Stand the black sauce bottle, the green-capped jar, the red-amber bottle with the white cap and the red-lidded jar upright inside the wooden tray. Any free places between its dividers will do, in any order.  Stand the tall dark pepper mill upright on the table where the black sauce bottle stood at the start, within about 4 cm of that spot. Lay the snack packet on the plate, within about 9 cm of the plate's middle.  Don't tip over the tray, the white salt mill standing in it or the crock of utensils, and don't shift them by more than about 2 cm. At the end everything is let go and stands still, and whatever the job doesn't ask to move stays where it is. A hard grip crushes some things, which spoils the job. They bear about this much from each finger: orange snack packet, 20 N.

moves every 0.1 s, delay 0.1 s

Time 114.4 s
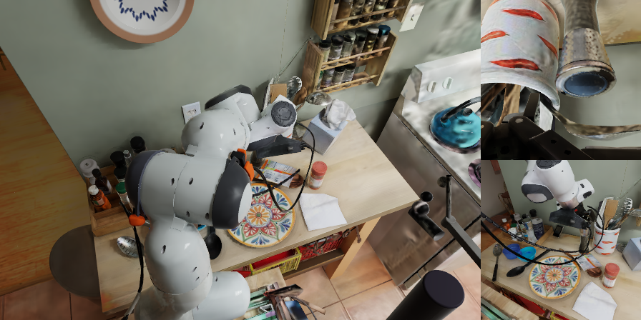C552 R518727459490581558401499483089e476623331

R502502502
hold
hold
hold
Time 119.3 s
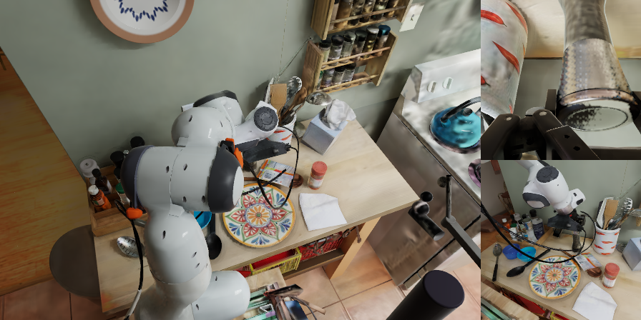C552 R500735461485582555405503470064e472625336

R415469494501482505490
R420480498500484505490
R435491498499487505490
R447497498499490504490
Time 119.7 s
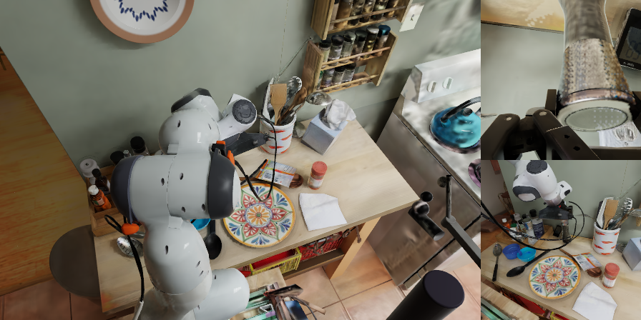C552 R478732463477582553410503456063e470624332

R466503497499493504490
R479506498499496504490
R487505499500497504490
R491502500501498504490
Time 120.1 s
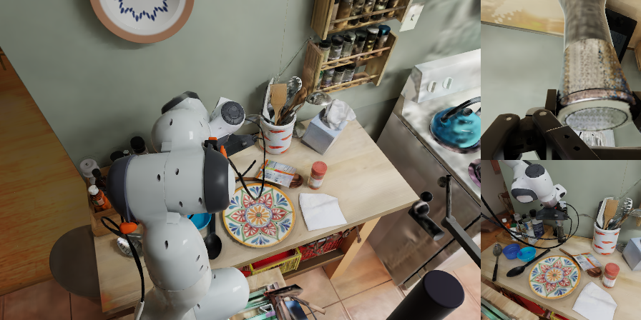C552 R472738462474583550412502452063e468625334

R490498502502498504490
R490495503502498504490
R490496500501498504490
R490498497501498503490
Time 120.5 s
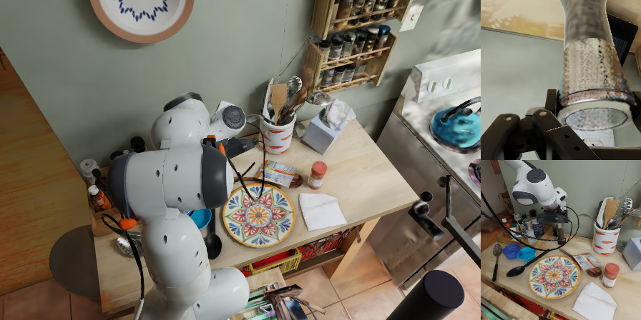C552 R471740462473582551412501452064e468625336

R489499493500498503490
R489499489500498503490
R489499489499498503526
R489499489499499503526
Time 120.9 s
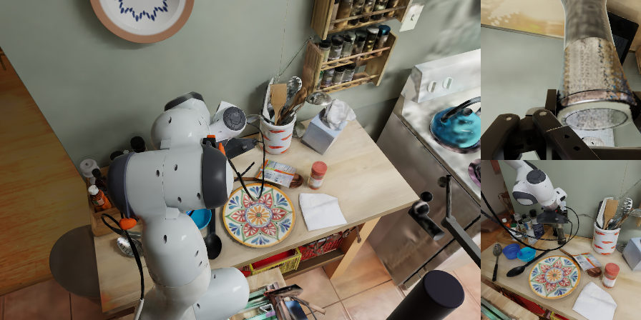C552 R471740462473581552412501452064e467625336

R489499489499499502524
R490496491500499502515
R491493492500499503507
R492492492500499503500
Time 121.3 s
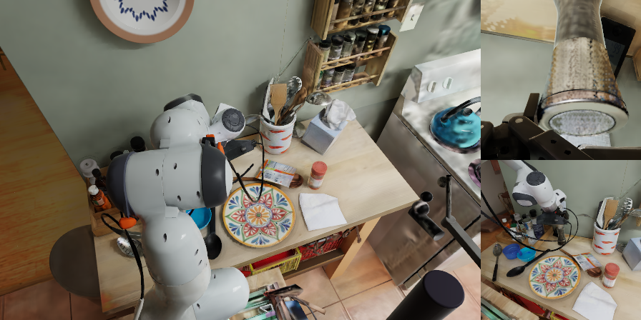C552 R470742461473582551413501452089e467626337

R493491492
R493491493
R494492494
R495495495
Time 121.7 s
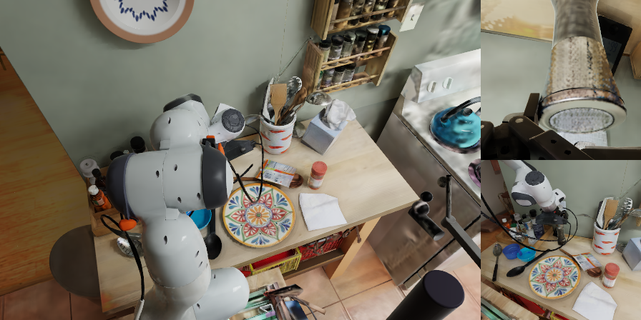C552 R470740460472581551413501451089e468625335

R496498497
R498500499
hold
R500502501
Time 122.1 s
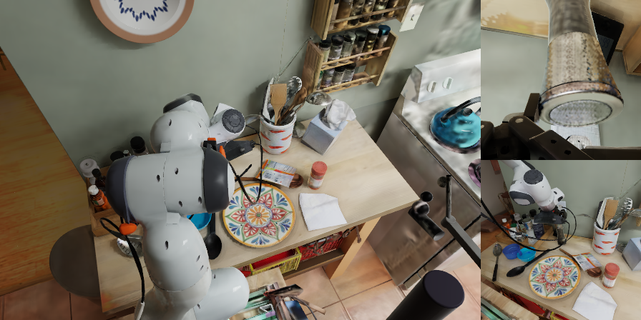C552 R468739459470581551413499451089e468624334

R501502501
R501502501
R501502502
R501502502
R501502502
R501502502
R501502502
R501502502
R501502502
R501501502
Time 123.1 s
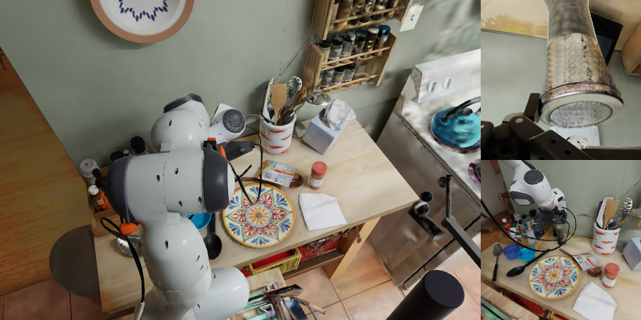C552 R468739459470581550413499451089e468624334

R501500502
R500499502
R500499502
hold
